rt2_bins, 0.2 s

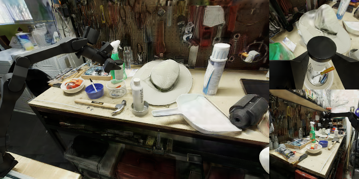R 499 -333 171, 48 -62 -61, -81 -59 -4, 42. Camera -101 -617 452, 79 26 -56, 27 -96 -8

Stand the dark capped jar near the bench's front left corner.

0 133 145 129 128 128 139 151
